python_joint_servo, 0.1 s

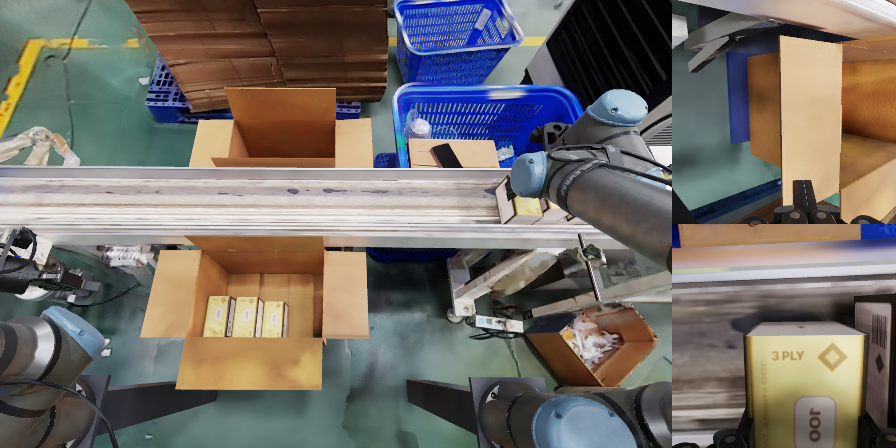R joints -87 -104 -117 -51 91 5, 499 -576 68, 0 0 -100, -3 -100 0, 62. L joints -33 -89 -145 -73 70 64, 271 478 29, 0 -67 -74, 0 -74 67, 0. Camera 99 -99 802, 40 0 -92, 1 -100 0
right.servo_j([-1.510, -1.807, -2.045, -0.884, 1.588, 0.083])
right.gripper.move(0.062)
left.servo_j([-0.573, -1.545, -2.538, -1.272, 1.225, 1.116])
left.gripper.move(0.000)

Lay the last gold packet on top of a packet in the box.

right.servo_j([-1.507, -1.742, -1.995, -1.001, 1.582, 0.087])
right.gripper.move(0.044)
